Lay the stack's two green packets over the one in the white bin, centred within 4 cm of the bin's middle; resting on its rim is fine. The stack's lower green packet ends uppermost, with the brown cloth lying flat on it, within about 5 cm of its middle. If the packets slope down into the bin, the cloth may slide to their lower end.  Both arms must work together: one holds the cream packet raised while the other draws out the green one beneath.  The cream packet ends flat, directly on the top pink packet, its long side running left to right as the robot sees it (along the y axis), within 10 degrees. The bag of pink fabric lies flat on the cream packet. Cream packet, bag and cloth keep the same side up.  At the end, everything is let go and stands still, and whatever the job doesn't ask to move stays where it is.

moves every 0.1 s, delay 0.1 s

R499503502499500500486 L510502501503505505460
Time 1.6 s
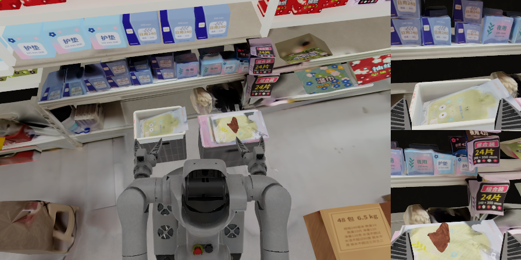C563 R573780385498537593600501502119e556730224 L442781384500538593600496502119e444727221

R498505503499499500486 L520505503506510509460
R496507506498499500494 L535509504510518515460
R495511507497499500500 L544510505513522519460
R494512509497499500500 L550510506515525521460
R493513510497499500500 L551509507516525521477
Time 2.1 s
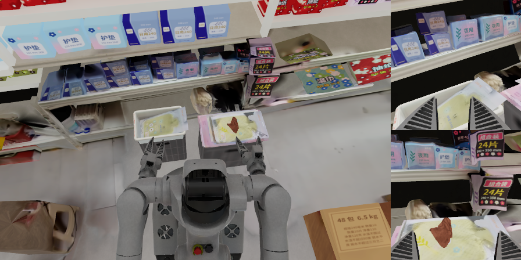C563 R571784387497540592600501503104e557735226 L456785386516526595595522478035e434731225

R492517512496498500500 L549509507516525521494
R491519514495498500500 L549509507515525521500
R490519515495498500500 L549509507515525522500
R491518514495498500500 L549509507516525522500
R492516513496498500500 L549509507516525521500
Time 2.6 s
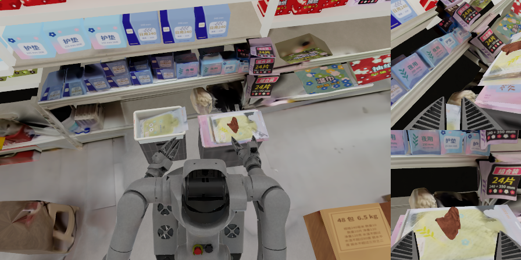C563 R567793392494548588600502506104e560747234 L481791389548516586563562453020e418744240

R493514512497498500500 L548509508516525521500
R494512510497499500500 L547509508516525521500
R494510508497499500500 L547509508516525522500
R496507507 L546509508516525522500
R498506505499499499500 L545508509516525522500
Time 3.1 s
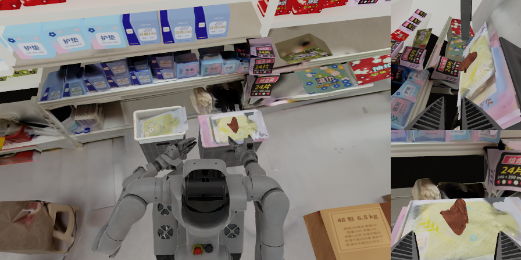C563 R563800396492553584600503508104e561756241 L506797391575521563513589456020e407755265

R499504503 L543508510516524522500
R500502501 L542507511516523521500
L532504511513518516500
L522500511511514512500
L510499507506507507500
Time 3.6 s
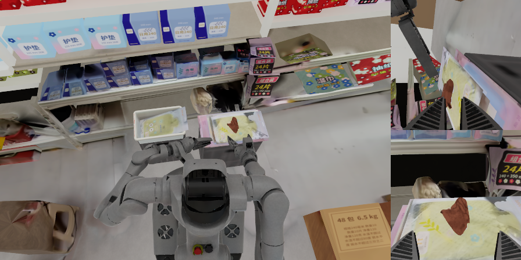C563 R563801397491554584600502509104e562757243 L527803393585536538469593480020e403760294

L502498505503502502500
hold
hold
hold
hold
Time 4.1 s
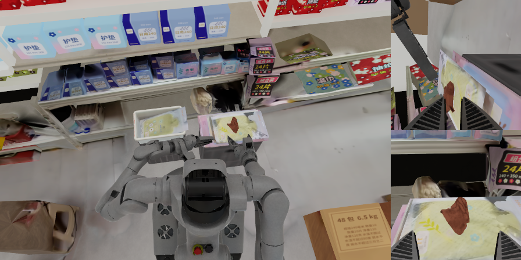C563 R563801397491554584600502509104e562758244 L529803394585538536465592484020e403760299

R499503510500500500494
R498507520500499500494
R497513537
R495516549500498500500
R496516552
R496514550501498500500
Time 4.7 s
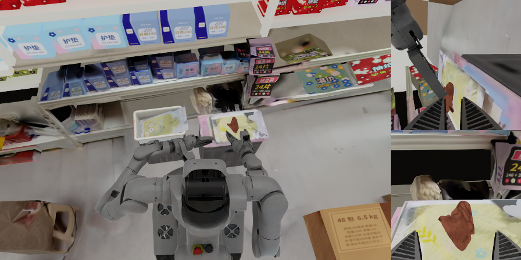C563 R561808411490555583599502511098e563768258 L529803394585538536465592484020e403760299

R496515540 L501502500
R497514532 L502505500501500498500
R497512525 L503508499501500495500
R498511522 L504511498501500494500
R499506513 L505514497502500494500
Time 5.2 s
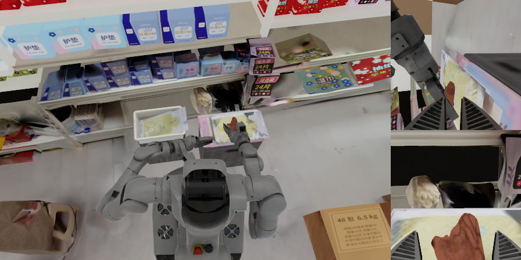C563 R559817427488555583599502512098e563775274 L529804395586534537469594487020e404761299

R501500506 L506515497502500493500
R501498502501500500460 L507517496502500491500
R501498501501500500460 L507518497503500490500
R501499501500500500460 L507518499503500490500
R501500500500500500460 L506517500503500491500
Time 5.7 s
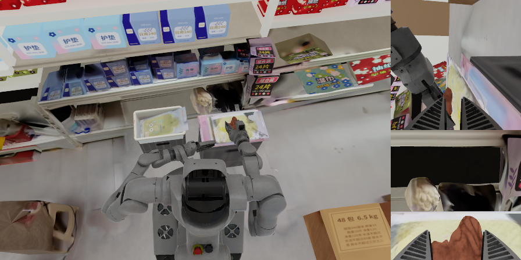C563 R559817430488554584599502512068e563776276 L533812393590519538483598492020e409765299

R501489500500500500460 L505515502503500492500
R501479500500500500460 L504513504503499493500
R505465501 L503510505502499494500
R509456501 L503509504502499495500
R525457501 L502507504502499496500
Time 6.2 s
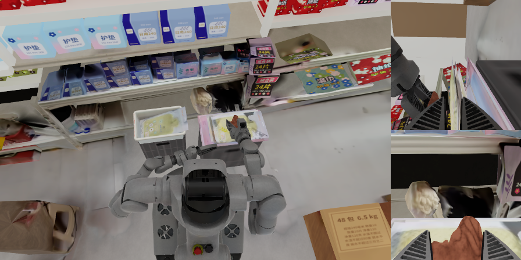C563 R560808429489554583599502512068e564777279 L535819392592505538496600496020e414768305

R540463501 L502505504502499497500
R545470500 L501502504
R542474500 L500500503
R532481500 L500500502
R522486501
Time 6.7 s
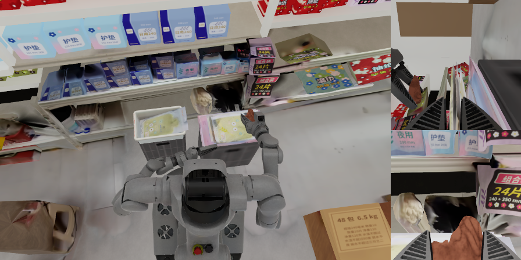C563 R580793429489554583599502512068e574778288 L536821392592501539499600498020e417769307

R509493501
R503497501
hold
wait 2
L508499503
L516499506
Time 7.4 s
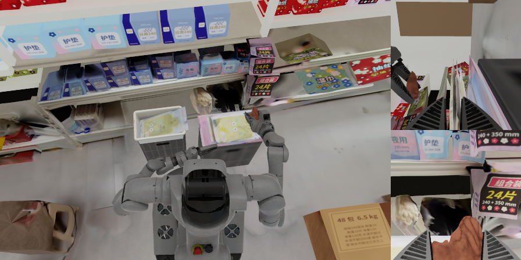C563 R584790430489554583599502512067e577778290 L536821393592501539499600499020e417769308

L522500509
L525500511
L520499511
L514498511
L509500511
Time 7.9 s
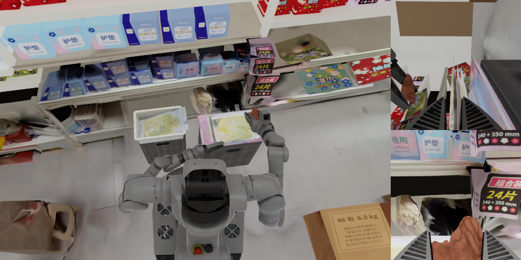C563 R584790430488554583599502512067e577778290 L546821397592501539499600499020e423771312

L508500511
L504500507
L501500503
L500501501499500500480
L500501500499500500480
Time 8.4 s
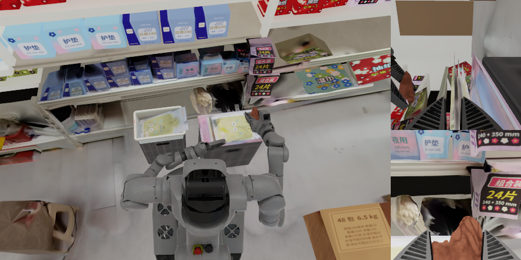C563 R584790430488554583599502512067e577778290 L548821400592501539499600499013e425772315

L500500500500500500495
L500499499500500499495
L500499499500500499495
hold
hold
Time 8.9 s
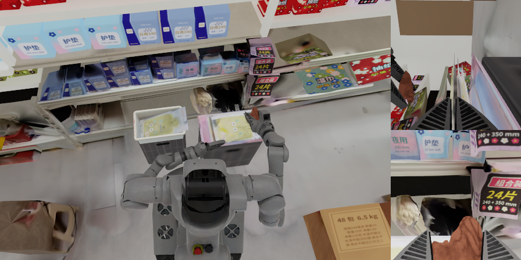C563 R584790430488554583599502512067e577778290 L548821400592501539500600498005e425772315

hold
hold
L500489500
L500478501
L494469499500498500496
L488466497499497500496
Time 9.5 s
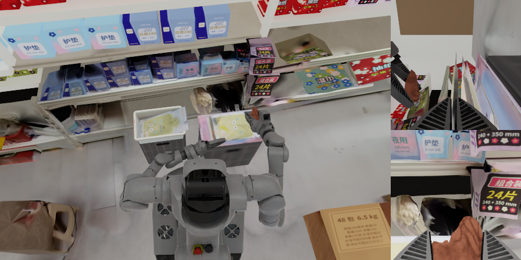C563 R584790430488554583599502512067e577778290 L548815401592501540499600499005e423771311

L470470495499492500496
L455476495499487500496
L444487494499484500496
L441493493499483500496
L438499494499482500496
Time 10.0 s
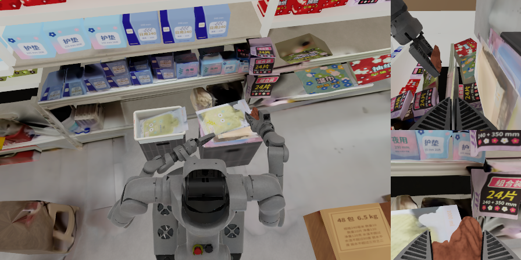C563 R584790430488554583599502512067e577778290 L528802403582501557499600499005e414768290

L438501494499481499496
L438504495498481499496
Re506499496 L438505496498481499496
R500509502e507498491 L437504497499481499496
R503519503 L437504497499481499496
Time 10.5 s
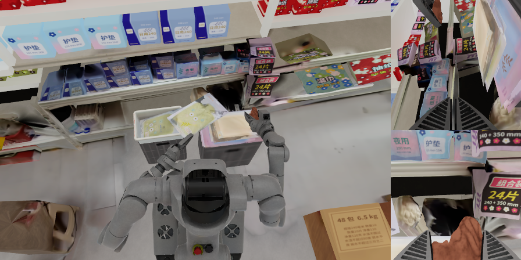C563 R584790430488554583599502513067e578778290 L496802402559501581500600499005e411760267

R498528505500499500490 L437504497499481499496
R497532506500498500490 L436503498499481499496
R500534506 L436504498500481500496
R499533505500498500490 L437505498500481500496
R498532503 L451516499499485499496
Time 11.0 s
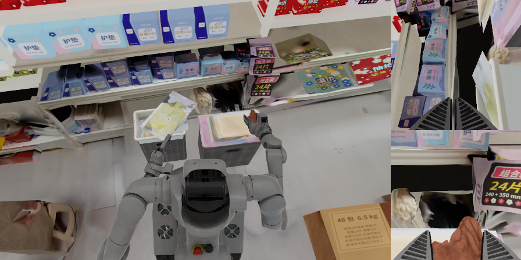C563 R584804433487553583599502514067e579777285 L464803402530501595500600499004e415755254

R499531502 L465526499499489499497
R498527500 L483530500500495500497
R498523499 L493529502
R498519499 L498523502
R498516499 L499517502
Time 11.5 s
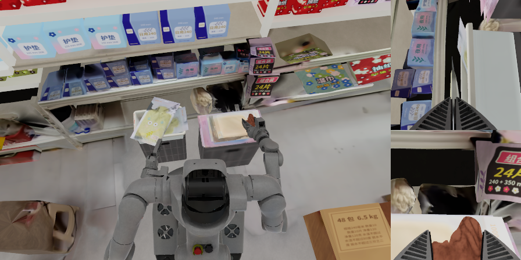C563 R585816434486553583599502515066e578776282 L452816401518501598501600498003e419758254

R498509499 L500509501
R498504499 L500503501
R498501500
R498501500
hold
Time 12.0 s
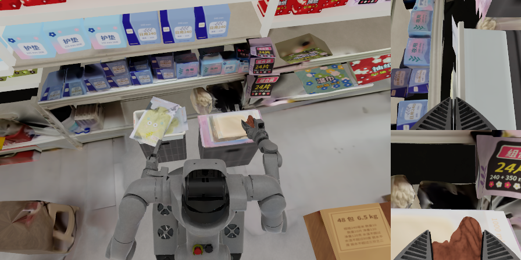C563 R584819434486554583599502515066e578776282 L452819401518501598501600499003e420760256

hold
hold
R499500500500500500526 L501500500500500500531
R499500500500500500526 L500500500500500500531
R500500500500500500524 L500500500500500500523
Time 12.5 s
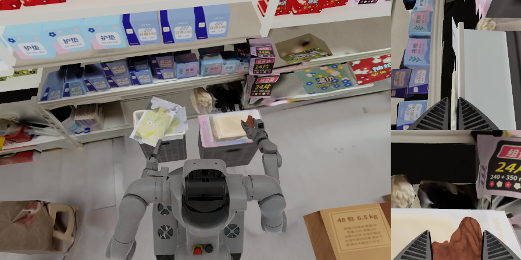C563 R584820434486554583599502515077e578776281 L452819401518501598501600499020e420760256

hold
hold
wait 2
L506500490
L511500480
R501493492 L515496471
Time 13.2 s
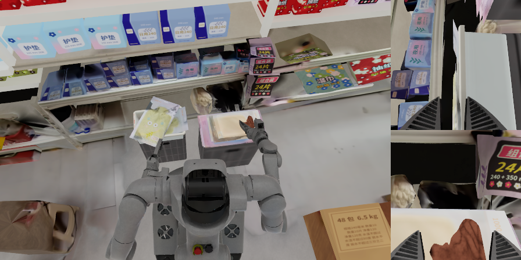C563 R584820434486554583599502515090e578776281 L454819399519501598501600499032e419759255

R502486483 L516491467499501500500
R506477469 L516472473497506502500
R505471458500499499500 L516456481496510503500
R499481457503494487460 L537463492494518505500
R492494460506490476460 L557480499491524506500
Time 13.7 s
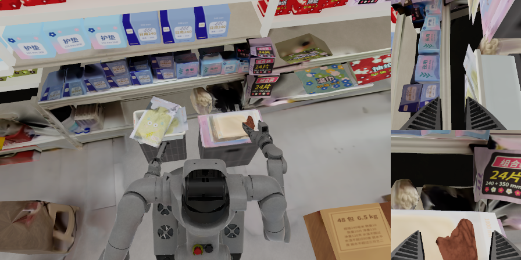C563 R586809422487552584599498517081e580772270 L463806389529505596497600495032e415749247

R488504467508488470460 L565491506491527507500
R488509473509487469474 L568495510492527507500
R487512476509487469482 L567496514492527507500
R487512477508487470500 L567495515493528507500
R486511477508487470500 L562494515494528508500
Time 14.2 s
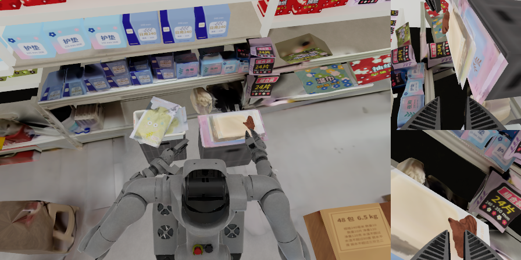C563 R581810409494542591579446530018e588757248 L496805392566526571482597482032e399746265

R487510478509487469500 L555494517494526508500
R487511478509487469500 L539493517497520506500
R487510479509487469500 L526491518499514504500
R487510479509487470500 L512494512500507502500
R488511480509487470500 L503494508
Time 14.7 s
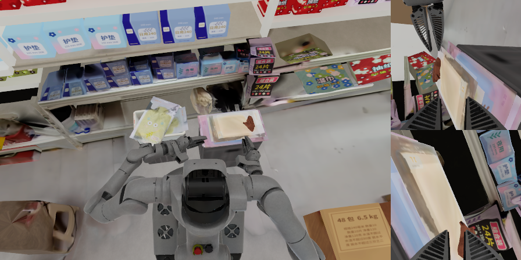C563 R575814399492528596532410529019e595750244 L518805396583538541466592482032e396752297

R490519490513492476500 L500498502
R491526500518495483500
R495524511518498492500
R497519517515500498500
R498509513508500500500
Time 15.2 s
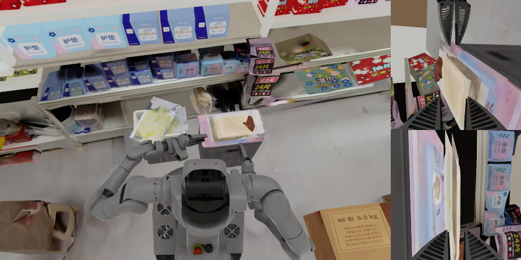C563 R570824395487506599502400506019e592757250 L519804398583538540466592483032e396752300

R499501509503500500500
R499497504
R499498502
R499498502
R499498502
R499499501
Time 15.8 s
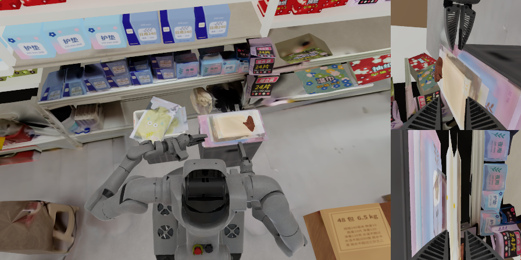C563 R570826398488502599502400502019e589762255 L519804398583538540466592483032e396752300

hold
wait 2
R499499510
R498500520
R497501524
R497501523500499500500
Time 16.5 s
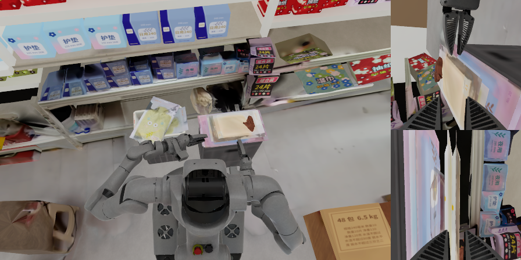C563 R569825403487501599502400501019e589764257 L519804398583538540466592483032e396752300

R498500519
R498501516
R499502509
R500502504
R501502500499500501481 L502505501
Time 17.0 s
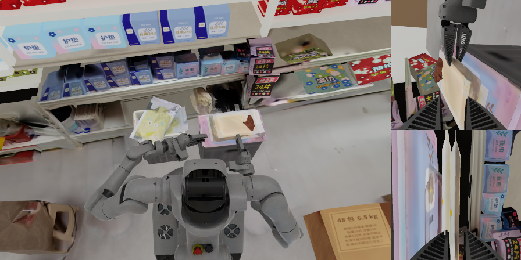C563 R568825410486500599501400500019e589767262 L519804398583538540466592483032e396752300

R500502500499500501481 L503509502501500499500
R501501499500500500492 L505515504502500497500
R501501499500500500493 L507519505502500496500
R500491500500500500493 L509525507502499496500
R500482500 L510527509503499495500
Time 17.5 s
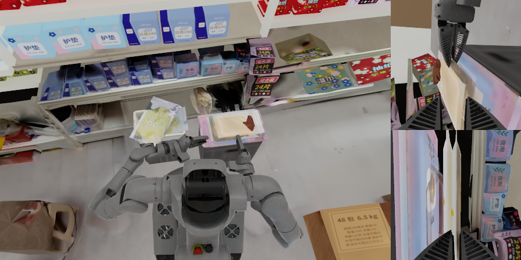C563 R568825410486501599502400501007e589766262 L521811399585534541470594484032e399756301

R503468500 L510528509502500494500
R505461499 L510528509502500495500
R503457498 L508523509503500496500
R502459498 L507519509502499496500
R503467499e505487486 L505514508502499497500
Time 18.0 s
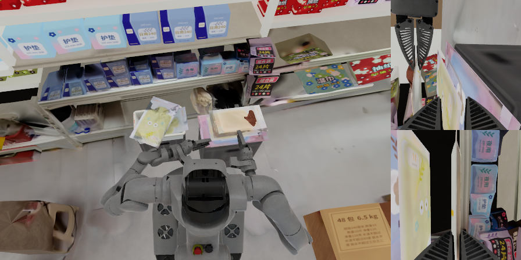C563 R567809410486501599502400501007e594761256 L526824401587525542478597488032e407762307

R503475499e502491489 L504511506
R500487498 L501505505
R500494499 L500502504
R502498500 L499500503
R502497500 L499501502
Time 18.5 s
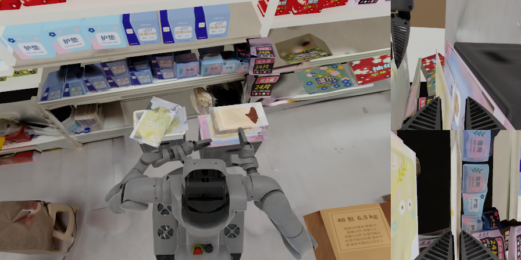C563 R568801410486501599503400502007e596757252 L528828403588522542481597489032e410764310

R502497500 L499501502
R503497501 L499501502
R502498501
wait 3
L507499503501500497500
L515499507502500494500
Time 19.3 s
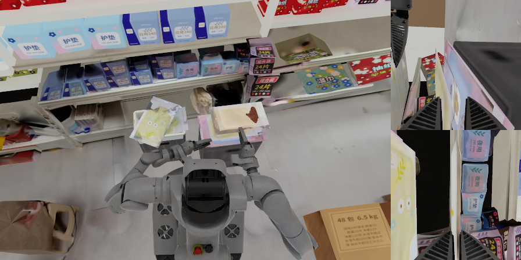C563 R568801410486501599502400501007e596757252 L528828403588522543481598490032e411765310

L520499510503500493500
L522498513504500493500
L519497512503500495500
L515497511501499497500
L512498508
